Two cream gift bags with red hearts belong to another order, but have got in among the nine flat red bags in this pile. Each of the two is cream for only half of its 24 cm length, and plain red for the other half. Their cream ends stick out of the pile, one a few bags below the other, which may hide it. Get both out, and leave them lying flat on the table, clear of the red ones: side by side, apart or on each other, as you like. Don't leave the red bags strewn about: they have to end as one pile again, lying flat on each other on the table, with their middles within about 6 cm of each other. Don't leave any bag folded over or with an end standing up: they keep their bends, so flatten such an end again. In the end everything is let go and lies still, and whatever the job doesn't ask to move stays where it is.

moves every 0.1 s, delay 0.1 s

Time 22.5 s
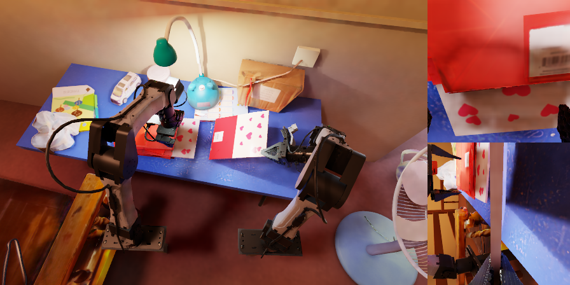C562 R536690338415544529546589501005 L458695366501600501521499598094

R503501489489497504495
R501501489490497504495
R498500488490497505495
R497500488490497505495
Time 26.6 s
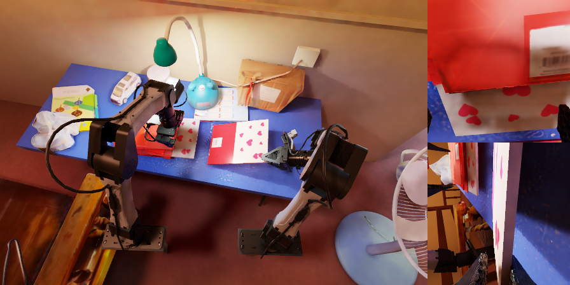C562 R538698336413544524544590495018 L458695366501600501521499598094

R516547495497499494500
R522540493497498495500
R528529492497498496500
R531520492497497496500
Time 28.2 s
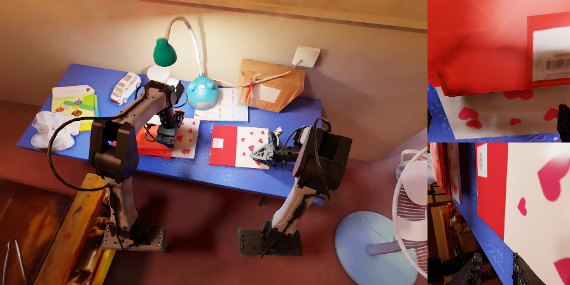C562 R529705342415549519549587495027 L458697366500600499521501598094

R472500520 L505500512502495500500
R473500523501503500500 L505500512502495500500
R471500524501503500500 L505500512502495500500
R464499526501503500500 L506501513502495500500
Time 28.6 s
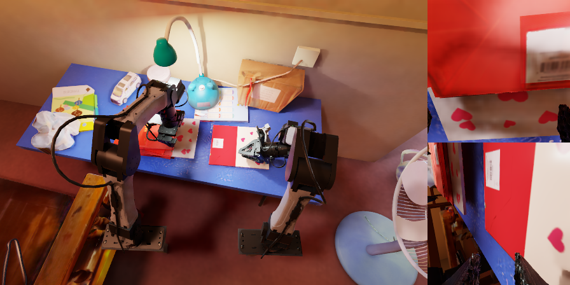C562 R518706347415550518550586494028 L459698368500600499519500598094

R471498521 L505501511502496500500
R472497524502503501505 L506501511501496500500
R471497526502504500505 L506501511502496500500
R464498529503503500500 L507501512502495500500
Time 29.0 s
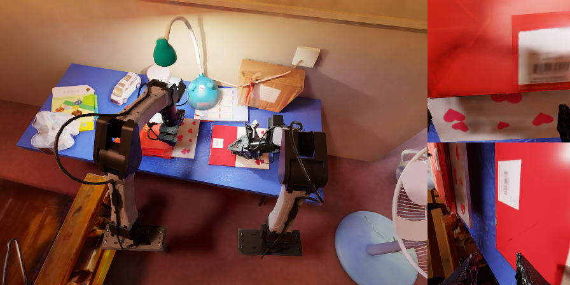C562 R508706351415550516550587492031 L459698369500600500517500599094

R470500523503502500500 L505501509501496500500
R472504523503503499500 L506501511501495500500
R473508523502504498500 L506501512501495500500
R471512523502504497500 L506501511501495500500
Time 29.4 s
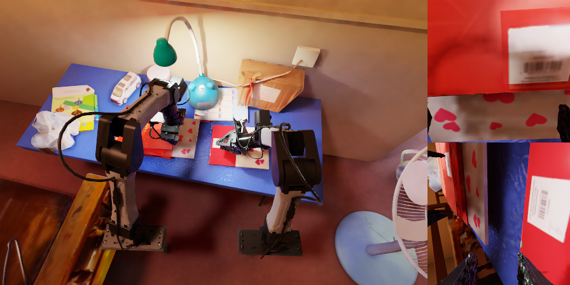C562 R497704355414548516548588494032 L460699371500600500515500599094

R476514519501504497500 L505501508501496500500
R482515519501505497500 L505501507501496500500
R487514519502505497500 L505501507501496500500
R487515517503505496500 L505501508501496500500
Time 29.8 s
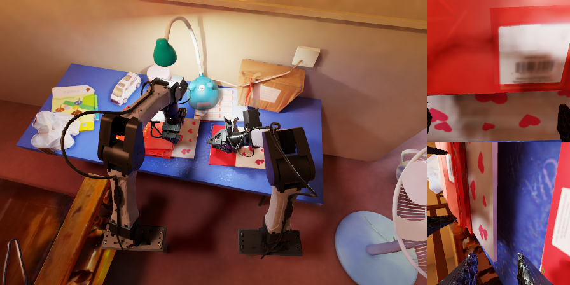C562 R489705357413548515547588493032 L461700372500600500513500599094

R487515515503504496500 L505501508501496500500
R489514515503504497500 L505500508501496500500
R491514514503504497500 L505500507501497500500
R492514514503504497500 L505500507501497500500
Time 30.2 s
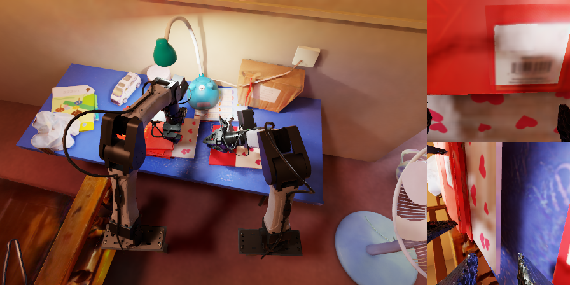C562 R485706358414548515547588493032 L461700373500600500512500599094

R492513513503504497500 L504500506500497500500
R492514513503504497500 L504500507501497500500
R495513512503504496500 L504500505500497500500
R497512512503503496500 L503500504
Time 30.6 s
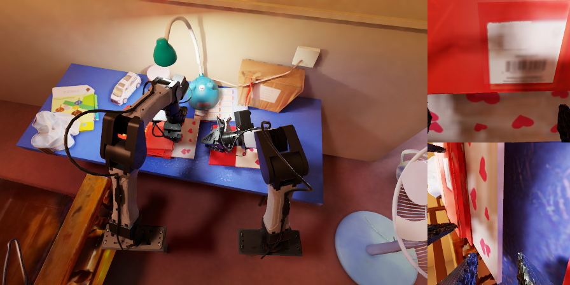C562 R483707358414548516547588493032 L461701374500600501512499599094

R499511511503503497500 L503500504
R499511511503503497500 L503499504
R499511511503503497500 L503499502
R499511511503503497500
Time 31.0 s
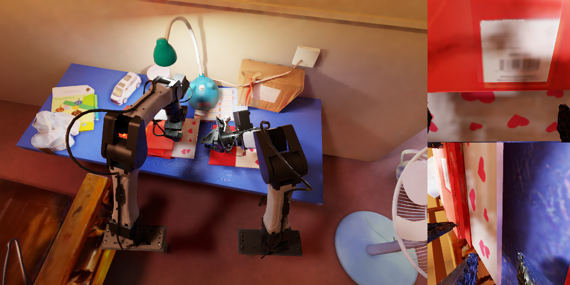C562 R482708359414548516548588493032 L462701375501600501510499599094

R499508510503503497500
R499503509503502498500
R500499507503501499500
R500498505
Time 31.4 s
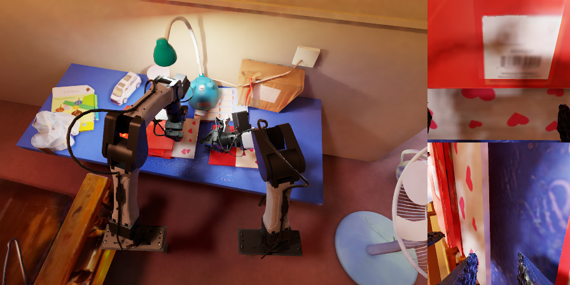C562 R482711360416551518550586493032 L462700375500600500509500600094

R500498503
R500498502
hold
hold
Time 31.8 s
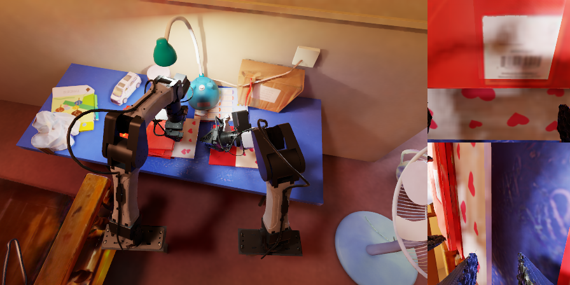C562 R482711361416551520550586494032 L462700375500600500509500600094

hold
R492501500
R484502501
R478502501
R478501502
R483500504
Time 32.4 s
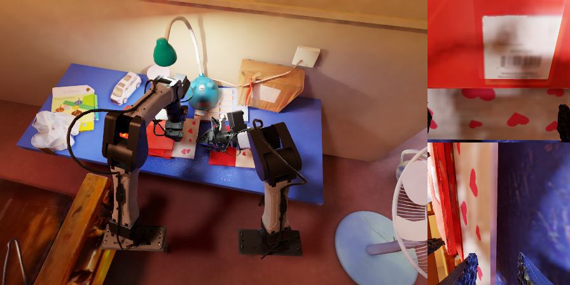C562 R477711361416551518550586494032 L462700375500600500509500600094

R490499505
R493500504
R493500503
R491501503
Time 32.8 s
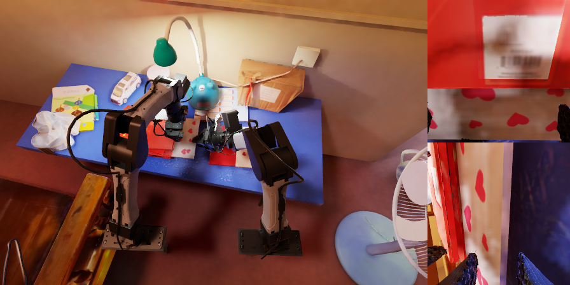C562 R474712362416551518550586494032 L462700375500600500509500600094

R489500502
R489500503
R492500502
R495499503
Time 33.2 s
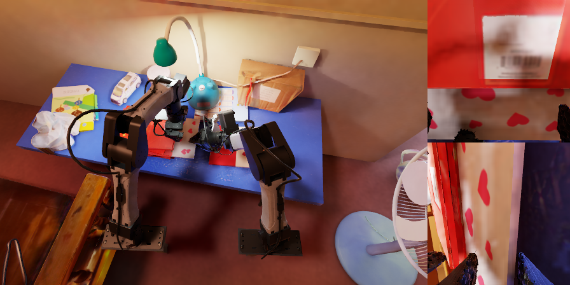C562 R471712362416551518550586494033 L462700375500600500509500600094

R498499502
R499499502
R499499502
hold
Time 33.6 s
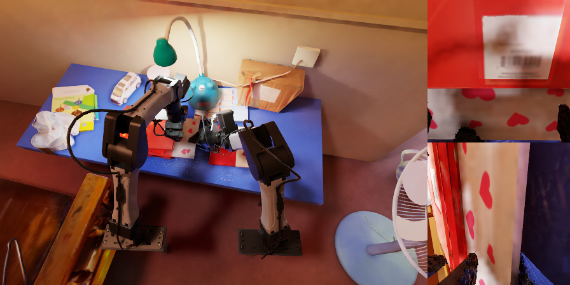C562 R470712362416551519550586494033 L462700375500600500509500600094

hold
R499492501501500506500
R500484500501500512500
R501477499501500518500
R501474494500498521500
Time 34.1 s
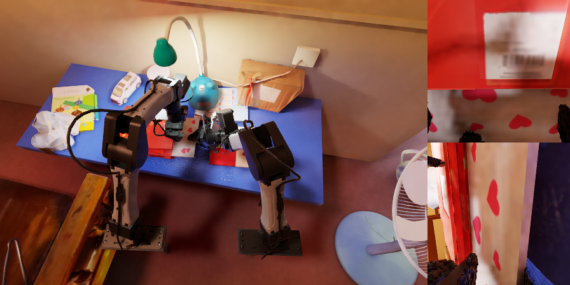C562 R469709364414546521546588495033 L462700375500600500509500600094

R502476493500497520491
R502478493501497517491
R502483493501497512487
R502488493501497508492
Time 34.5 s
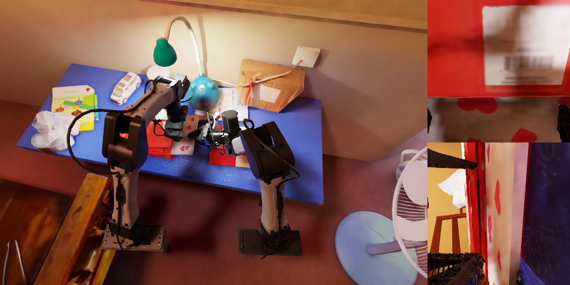C562 R469704364408532523532595495023 L462700375500600500509500600094

R502493493500497505500
R503497492499497504500
R503498492500497503500
R503498492500496503500
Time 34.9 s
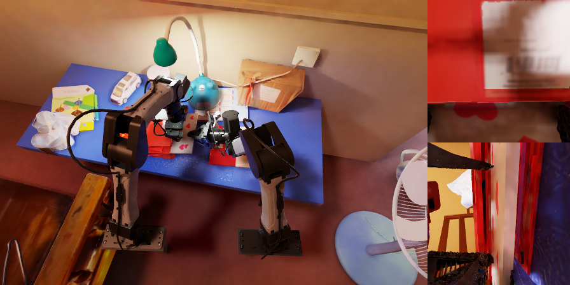C562 R469702364407528523528596495017 L462700375500600501509499600094

R503498493500497502494
R503499495500498501494
R502499496
R501499498
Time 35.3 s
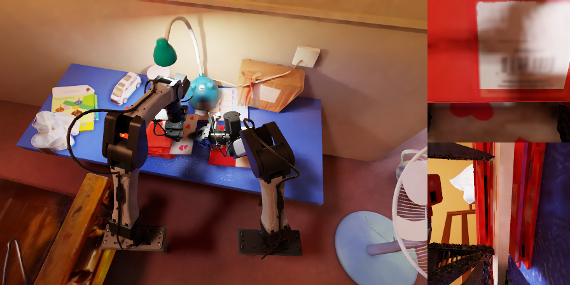C562 R469701363406527521526596496012 L462700375500600501509499600094

hold
hold
R501499501500500500488
R500499501500500500488
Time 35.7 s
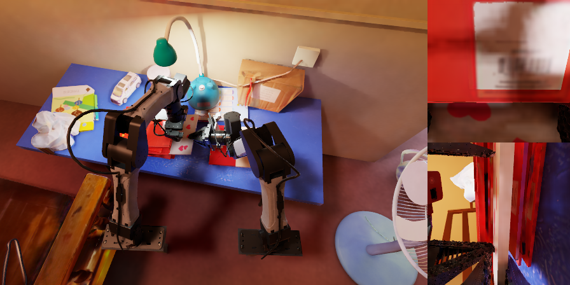C562 R469701362406526520526596495008 L462700375500600501509499600094

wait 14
R503498498
R507497495
R512496491
R516495486
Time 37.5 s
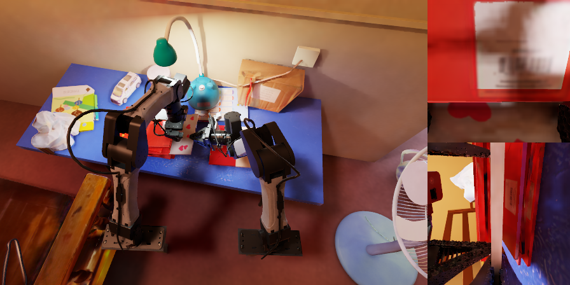C562 R470701362406526520526596495004 L462700375500600501509499600094

R521493485
R522492486
R524491487
R526491486
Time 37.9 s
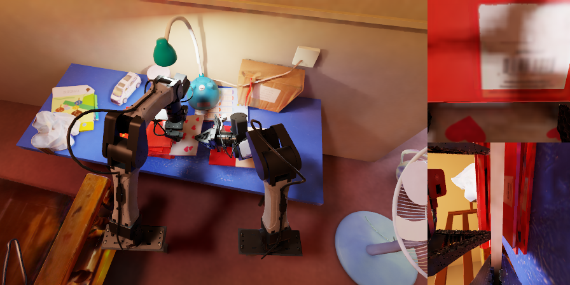C562 R476700360406527521526596494004 L462700375500600501509499600094

R528490485
R529490483
R529489482500498499496
R530489480500497498496
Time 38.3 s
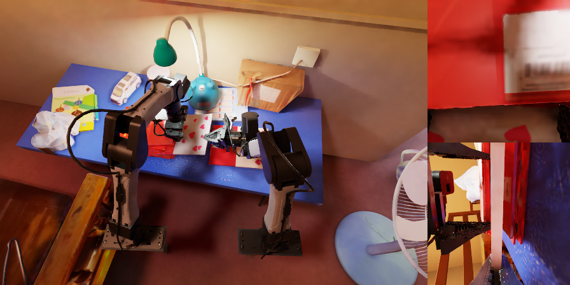C562 R485698360407527523526596495004 L462700375501600500509499600094

R529490479499497496496
R529491478498497495496
R529491480497497495496
R529490481497497495496
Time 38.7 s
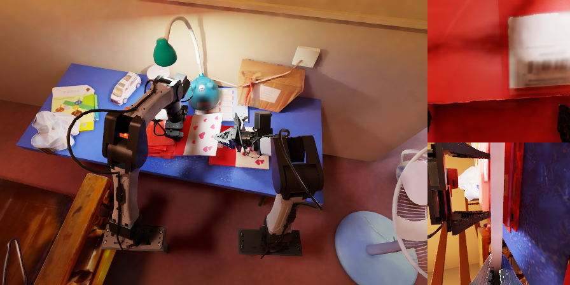C562 R495694357408531524531595496004 L462700375501600500509499600094

R530490480497497495496
R531490478496497495496
R533490478496497496496
R535491478495497497496
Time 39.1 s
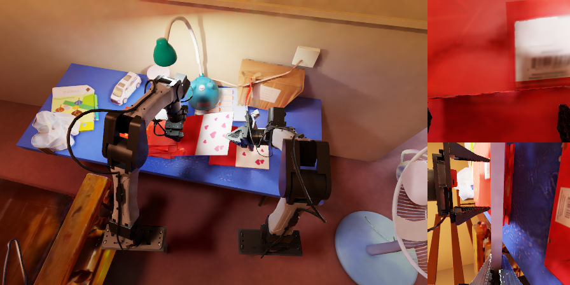C562 R506690356410536525537593497004 L462700375501600500509499600094

R537491478495497498496
R538494478493497499496
R524502477491496500496
R523507477489496500496
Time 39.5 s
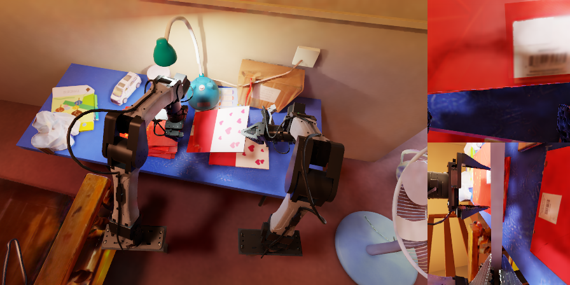C562 R520685357412539528541591502004 L462700375501600500509499600094

R524508477489497500496
R527507481490497500496
R527509482490498500496
R519511482489497501496
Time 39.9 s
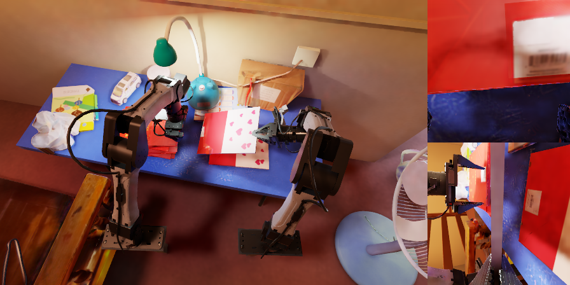C562 R530685355413541528543590502004 L462700375501600500509499600094

R512511482489497501496
R508510483489497502496
R507509484489498502496
R506509485489498502496
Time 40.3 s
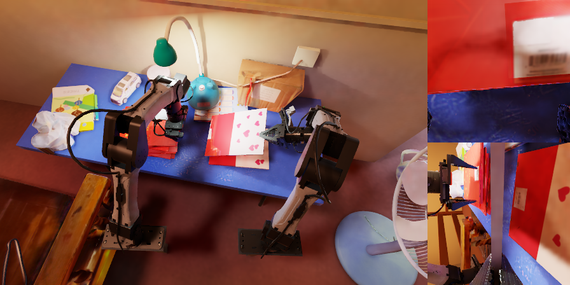C562 R536686355414542527544590502004 L462700375501600500509499600094

R505509486489498503496
R504509486489498503496
R504508486489499503496
R502507486489499503496
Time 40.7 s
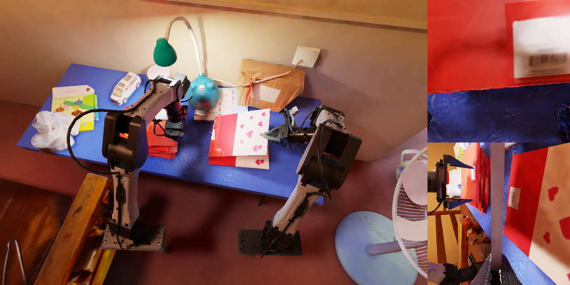C562 R539687355414543527545589502004 L462700375501600500509499600094

R500506486489499503496
R497506487489498504496
R496506486489498504496
R496506486488499504496
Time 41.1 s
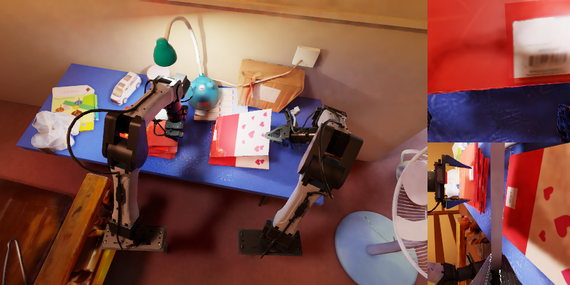C562 R540688354414544527546589503004 L462700375501600500509499600094

R496506486488499504496
R496504488489499504496
R497503490492500503496
R497500493495500502496
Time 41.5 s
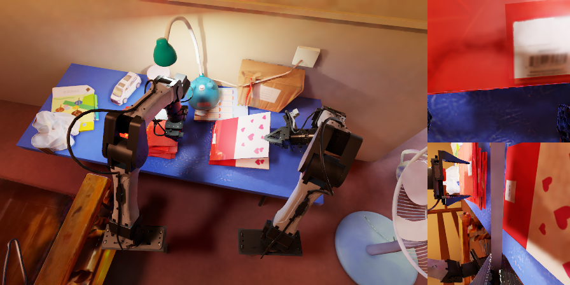C562 R540689352413544523544590497004 L462700375500600500509500600094

R498499495497500502496
R498499497
R499500498
hold
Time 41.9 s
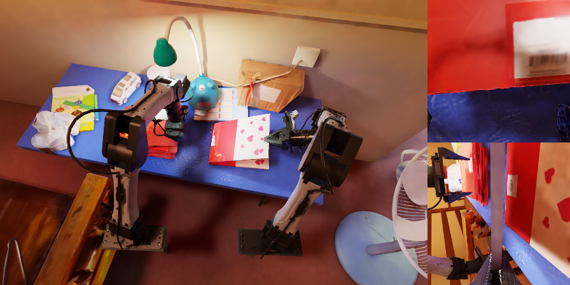C562 R539688351412543522543590494004 L462700375500600500509500600094

hold
hold
R500501500500500500514 L496493490
R500501500500500500514 L493485480
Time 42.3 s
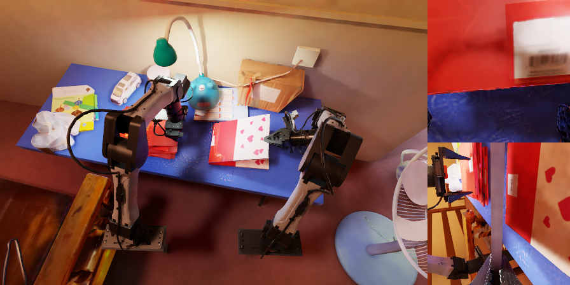C562 R539688351412543522543590494005 L462701375500600500509500600094

R502513500500500499513 L491476473
R503525499500500498500 L492460475506500498500
R505536499500500497500 L492453477508500498500
R508541502502500494500 L492456474506500498500
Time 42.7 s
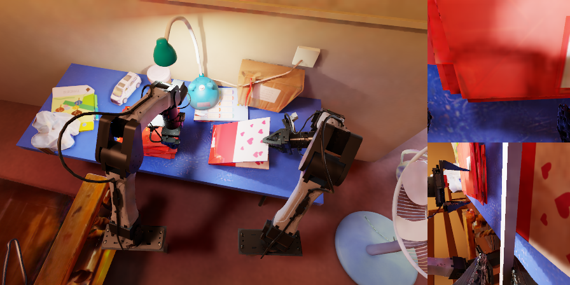C562 R539692350412542521541591491019 L459699366499600496509504600094

R510543505504500493500 L491461472504500499500
R510543506505500492500 L489464467
R514541505504500492505 L488464464
R518538504504500493505 L488463463
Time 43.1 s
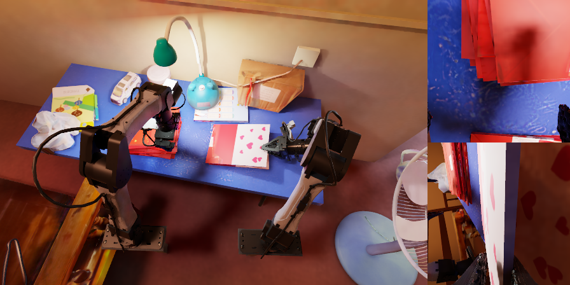C562 R541703349413545520544589490020 L457690358500600501509499600094

R525527504504500494500 L491471472
R529517503504499494500 L494480481
R532503504505498492500 L496488489
R533491502503498490500 L497491491
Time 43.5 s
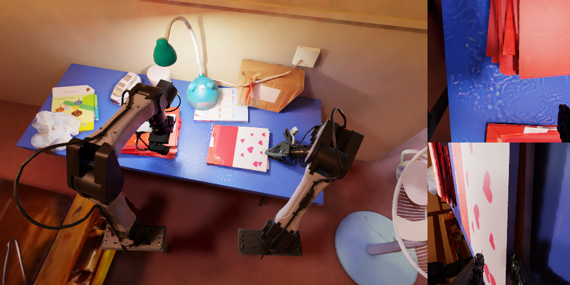C562 R547712349415547522546588490023 L455684353500600501509498600094

R523477499500498487515 L497490492
R514470497497498485515 L498490492
R508464499497498483508 L498490493
R506467502499499486500 L499491495
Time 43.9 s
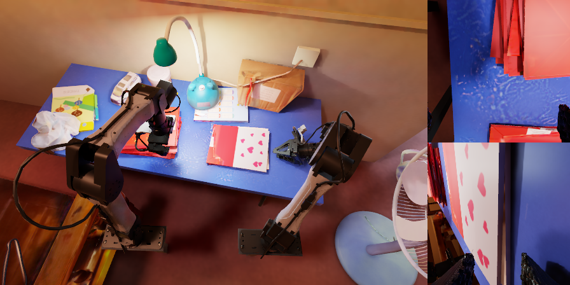C562 R555709348419555521554584490037 L454683351500600501509499600094

R505471503499500487512 L499495497
R503477502498500489512
R503477502498500489506
R503476504499500489500
